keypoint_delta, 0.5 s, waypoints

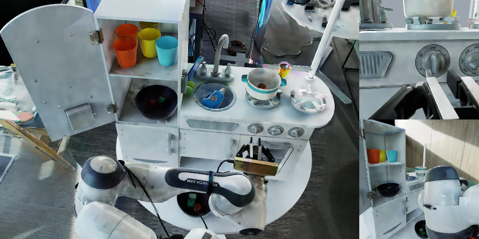R 283 924 716, 17 -6 98, 99 1 -17, 24. Camera 1320, 1 75 66, 100 -1 0

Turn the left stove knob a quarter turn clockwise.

R507498534503499499493489501
